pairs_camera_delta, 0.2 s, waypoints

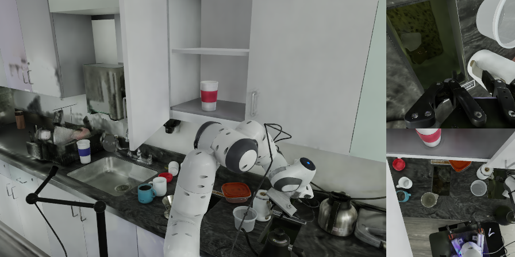R 395 394 1320, -16 75 64, -63 -58 52, 49. Camera 887, 0 -95 -31

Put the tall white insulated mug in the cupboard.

position x=-4 y=-4 z=-11 rotation rx=+4.8 ry=-9.1 rz=-9.0 grip=-1
